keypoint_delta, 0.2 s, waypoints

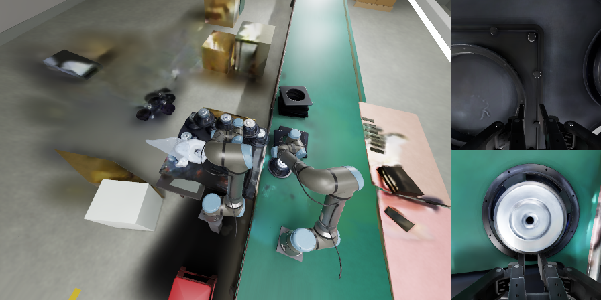R 490 1242 746, 0 100 0, -97 0 24, 24. L 104 1236 837, 0 100 0, 36 0 93, 24. Camera 1304, 1 84 55, 100 -1 0

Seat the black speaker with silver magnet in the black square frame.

R495499483504500499496500501 L500500500502500504498500495
